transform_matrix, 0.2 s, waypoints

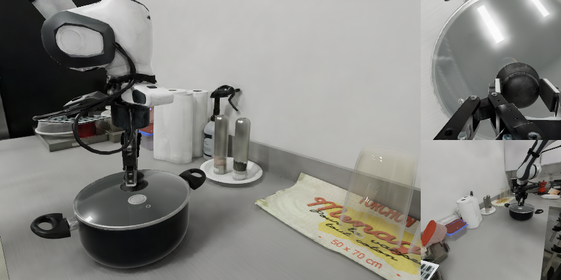R 500 -144 154, -6 4 -100, 52 86 1, 46. Camera 281 -612 397, 67 68 -30, 72 -69 2
matrix: -0.854 0.517 -0.057 0.500 0.515 0.856 0.043 -0.144 0.071 0.008 -0.997 0.154; gripper: 0.046

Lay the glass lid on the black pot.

matrix: -0.844 0.534 -0.054 0.501 0.532 0.846 0.034 -0.144 0.064 0.000 -0.998 0.152; gripper: 0.012
